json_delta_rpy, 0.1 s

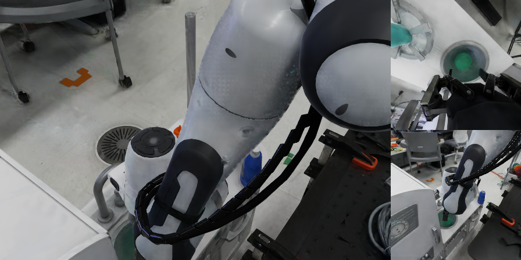R 589 180 33, 11 8 -99, -64 77 0, 81. Camera 257 404 814, 43 -52 -74, -77 -64 0

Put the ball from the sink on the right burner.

{"arm": {"position": {"x": -0.6, "y": -0.5, "z": -5.9}, "grip": 0.91}}
